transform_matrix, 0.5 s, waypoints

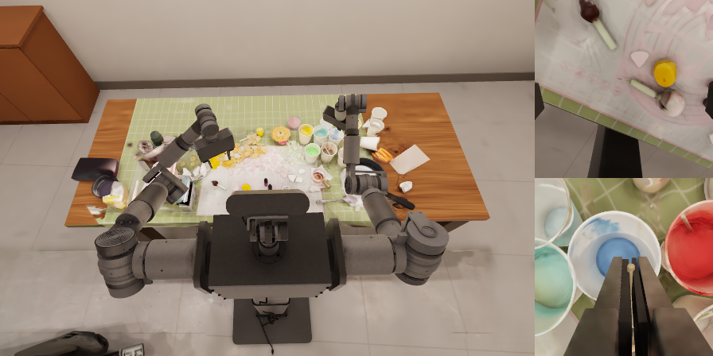R 685 -352 160, 31 -22 -93, -58 -81 0, 1. L 474 205 224, -5 -2 -100, 46 -89 0, 79. Camera -170 -6 1255, 48 1 -88, -2 -100 -2
right matrix: 0.753 -0.581 0.308 0.685 -0.540 -0.814 -0.216 -0.352 0.376 -0.003 -0.927 0.160; gripper: 0.001
left matrix: 0.885 0.463 -0.046 0.474 0.463 -0.886 -0.024 0.205 -0.052 0.000 -0.999 0.224; gripper: 0.079

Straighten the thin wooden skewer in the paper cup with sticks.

right matrix: 0.635 -0.654 0.410 0.670 -0.544 -0.756 -0.363 -0.351 0.548 0.008 -0.837 0.170; gripper: 0.000
left matrix: 0.885 0.464 -0.047 0.474 0.463 -0.886 -0.024 0.205 -0.052 0.000 -0.999 0.224; gripper: 0.080
